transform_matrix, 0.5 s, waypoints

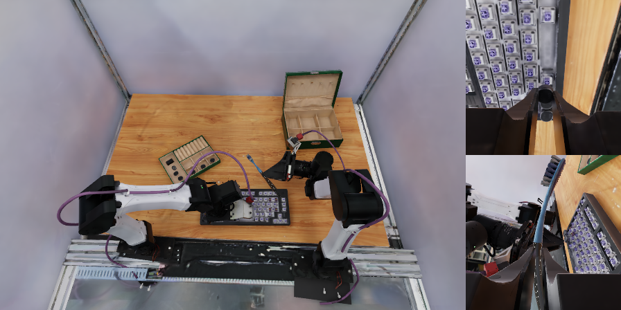R 266 -91 150, 7 100 2, 32 -1 -95, 9. L 121 58 62, 10 -29 -95, -99 -11 -7, 14. Camera -146 -47 954, 50 9 -86, 13 -99 -3
right matrix: 0.944 0.324 0.068 0.266 -0.070 -0.007 0.998 -0.091 0.324 -0.946 0.016 0.150; gripper: 0.009
left matrix: 0.087 -0.991 0.099 0.121 -0.950 -0.113 -0.292 0.058 0.300 -0.068 -0.951 0.062; gripper: 0.014

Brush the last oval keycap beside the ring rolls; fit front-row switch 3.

right matrix: 0.945 0.323 0.057 0.264 -0.059 -0.004 0.998 -0.089 0.323 -0.946 0.015 0.150; gripper: 0.000
left matrix: 0.097 -0.994 0.058 0.116 -0.973 -0.107 -0.203 0.070 0.208 -0.036 -0.977 0.026; gripper: 0.000
